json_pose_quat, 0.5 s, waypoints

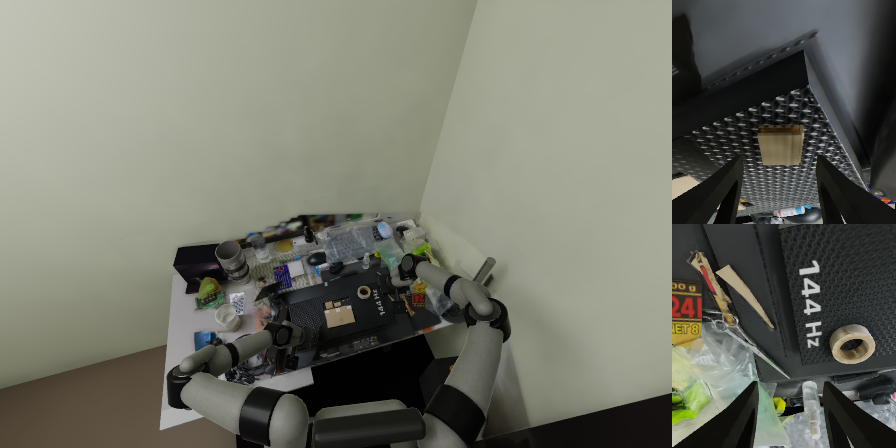R 468 -182 190, 18 0 -98, -1 100 0, 39. L 367 162 81, 34 -10 -94, 30 95 1, 46. Camera -48 43 1222, 64 -4 -77, -8 -100 -2
{"right": {"position": [0.468, -0.182, 0.190], "rotation": [0.089, -0.002, 0.996, 0.002], "gripper": 0.039}, "left": {"position": [0.367, 0.162, 0.081], "rotation": [0.178, 0.152, 0.972, -0.022], "gripper": 0.046}}

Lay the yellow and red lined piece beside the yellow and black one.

{"right": {"gripper": 0.040}, "left": {"position": [0.370, 0.163, 0.067], "rotation": [0.177, 0.153, 0.972, -0.021], "gripper": 0.048}}
